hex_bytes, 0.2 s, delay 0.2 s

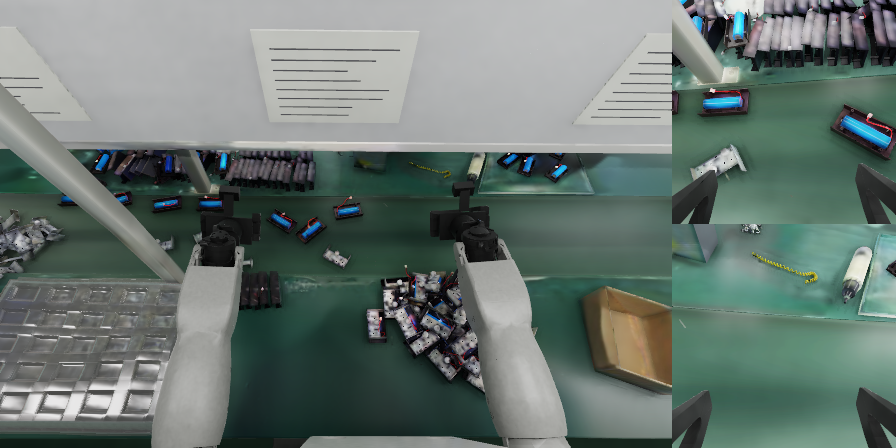R 310 728 447, 8 63 77, 99 -14 1, 89. L -249 732 433, -12 64 76, 99 15 3, 89. Base. Head 0 60. Camera 878, 1 87 49, 100 -1 0

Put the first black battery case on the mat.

83354E8FF8A87C87F400F76B6D09288C07A16A8029800800800800800
